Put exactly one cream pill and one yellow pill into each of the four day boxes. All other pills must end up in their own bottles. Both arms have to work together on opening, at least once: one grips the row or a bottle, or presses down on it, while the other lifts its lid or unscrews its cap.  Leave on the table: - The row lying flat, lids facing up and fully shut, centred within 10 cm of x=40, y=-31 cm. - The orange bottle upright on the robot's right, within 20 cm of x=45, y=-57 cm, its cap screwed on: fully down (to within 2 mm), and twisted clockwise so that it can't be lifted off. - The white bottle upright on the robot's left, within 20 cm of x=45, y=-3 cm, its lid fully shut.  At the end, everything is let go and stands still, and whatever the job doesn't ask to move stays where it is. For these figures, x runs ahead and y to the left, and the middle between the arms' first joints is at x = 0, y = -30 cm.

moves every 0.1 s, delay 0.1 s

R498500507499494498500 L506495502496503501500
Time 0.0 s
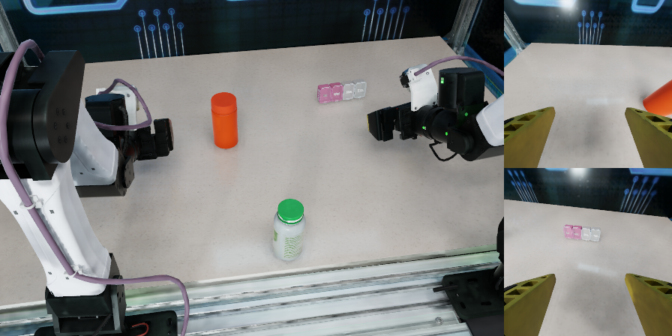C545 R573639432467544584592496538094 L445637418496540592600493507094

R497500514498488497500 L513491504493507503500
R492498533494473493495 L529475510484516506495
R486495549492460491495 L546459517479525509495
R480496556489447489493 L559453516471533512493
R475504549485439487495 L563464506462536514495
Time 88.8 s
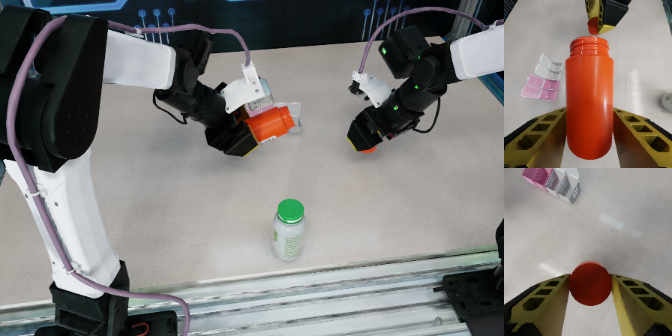C545 R556644414466589530579509561051 L503633402562575523522511403052

R516532510502512492490 L483549469479502545490
R512528507502508494490 L484537476483500541490
R510523505501506495490 L485521483487498534490
R509520503501506495490 L487513487489496529490
R510519502500505495490 L486513486489495523490
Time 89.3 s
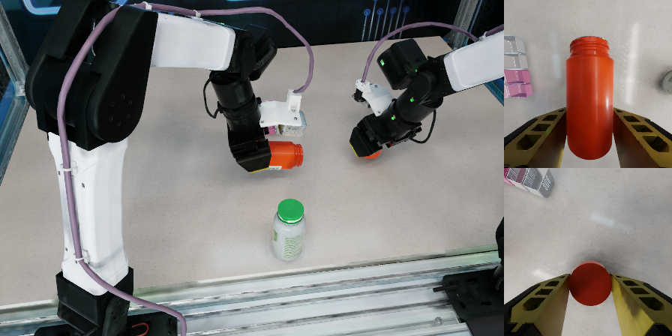C545 R559650417472589535584505554051 L504641397523597509512507401052

R510519501500505495490 L486514485489495519490
R510519499499505495525 L486516484490496515490
R511520499499505494525 L488516486491496511490
R509516499499504495518 L490515486492497509490
R506508500500503497500 L492515488492497507490
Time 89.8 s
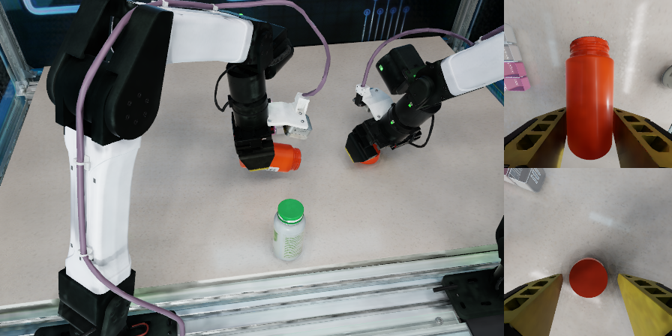C545 R560653417475590535586503552074 L503641396510599507513505401052

R502502502 L493515489492497507490
L494513491494497505490
R500494500 L496507493496498503490
R500489498 L498502496
R496478494500496501500 L499501497
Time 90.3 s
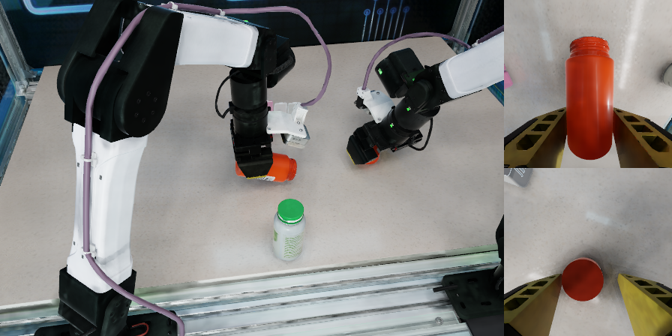C545 R562654418478590537587501550074 L501645393505600501515500401052

R492466491501492503500
R477463477508476509479
R463465466513461515479
R450477449516447519469
R440487441518438522480
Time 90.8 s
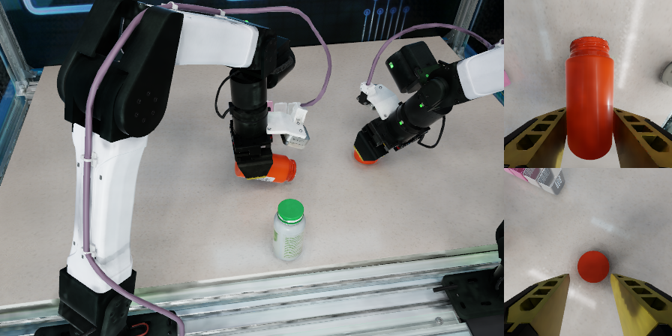C545 R559647411466586537577502564050 L501645393505600500516500401052

R444486453517445521482
R450480466517454520491
R462475483515468516495
R473477490511479513500
R482481493507486509500
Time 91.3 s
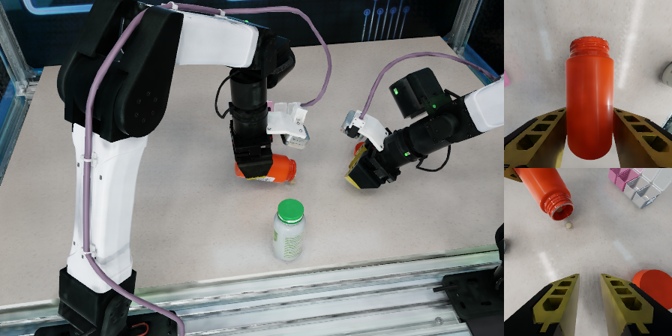C545 R545648398438575523537502593027 L501645393505600500516500401052

R487485493505490507500
R489487493503491506500
R490487493503492506500
R491488494502494505500
R493491496502496503500
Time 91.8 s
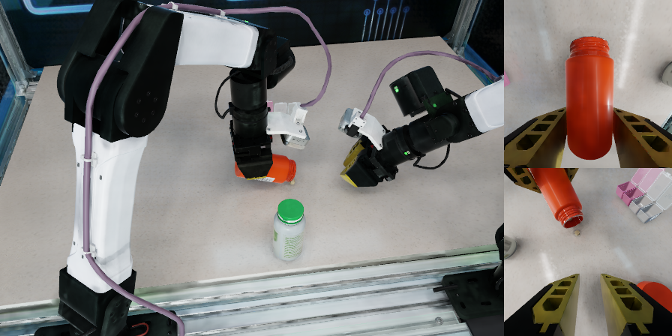C545 R543646397433571521530500596027 L501645393504600500516499401052

R496495497501498502500
hold
hold
hold
hold
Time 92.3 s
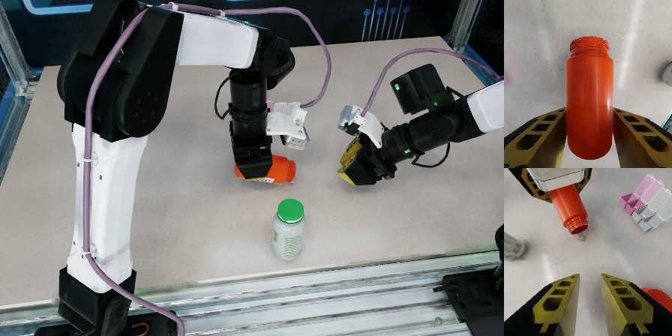C545 R541644396430569519526500596027 L500645393504600500516499401052

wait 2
L501498505500500502490
L501497509500500503490
L502495516500500506490
L502493522500500508490
L501493521499500509490
L498494516498500509490
L495495507498500507490
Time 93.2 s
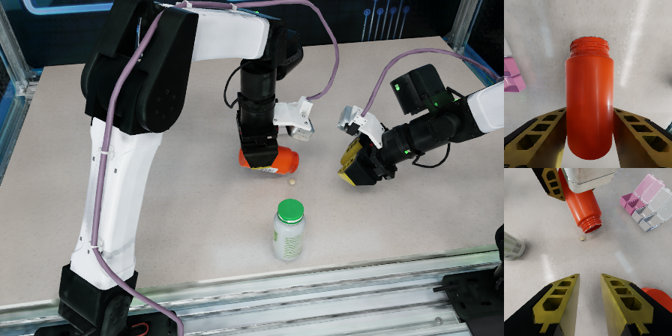C545 R541644396430569519526500596027 L502644399500600501516501401052

L494496501498500505490
L494497499498500504490
L497497501
L498497502
L499497503
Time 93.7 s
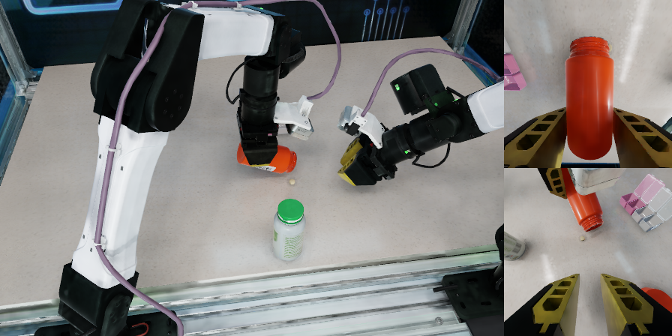C545 R541644396430569519526500596027 L501644400495600499516500401052

L499498502
hold
hold
hold
hold
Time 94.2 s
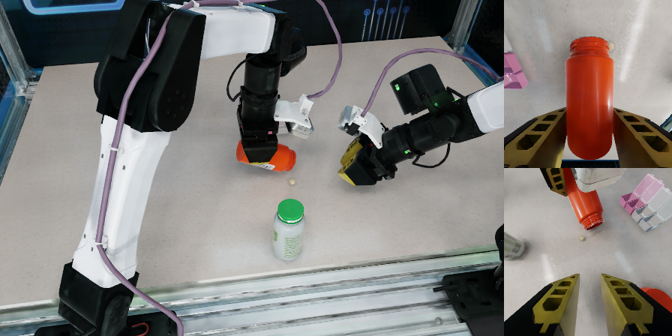C545 R541644396430569520527500596027 L501643400493600498516499401052

hold
hold
L499499504
L498498508500500502490
L496497515500500504490
L494497518499500507490
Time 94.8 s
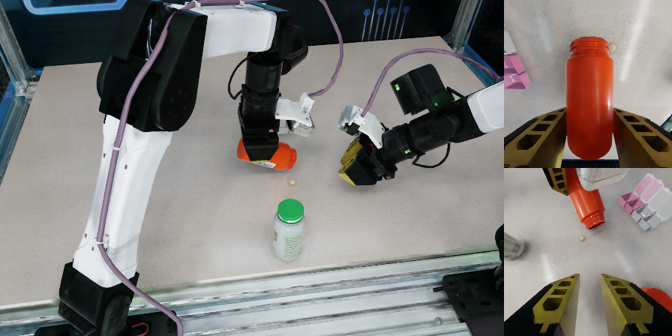C545 R541644396430569520527500596027 L502643402493600499516500401052

L492498515499501507490
L488498512498500507490
L487498505497500505490
L489498502498500504490
L490500499498500503490
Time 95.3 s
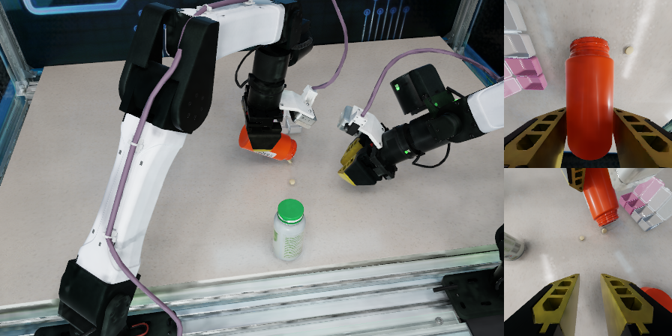C545 R541644396430569520527500596027 L502642408487599499515501401052

L492500498
L494500500
L495501500
L495501501
L496501501
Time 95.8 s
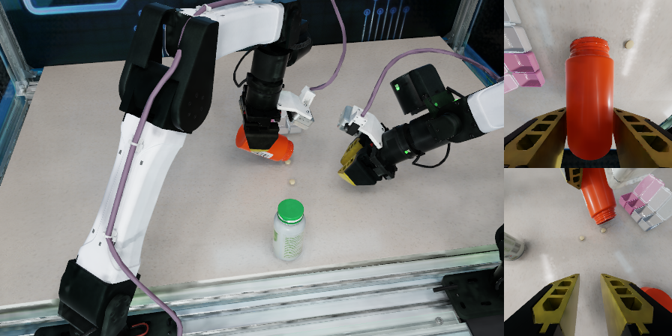C545 R541644396430569520527500596027 L500642407485599498515500401052

L498501500
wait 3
L497500498
L493500497500500502490
L487499495499500505490
L481498492499500507490
L479496492499500507490
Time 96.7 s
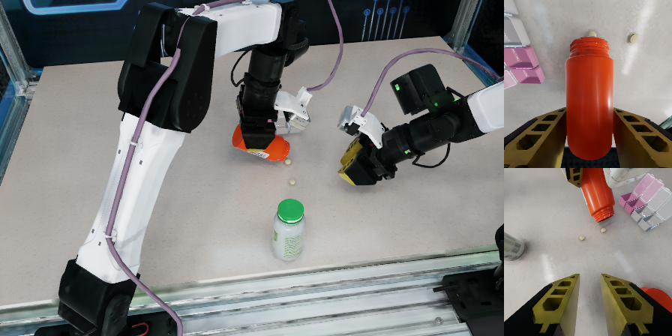C545 R541644396430569520527500596027 L498642408483599498515500401052

L480495491499500506490
L486491494500500504490
L491489496
L493489496
L493489495
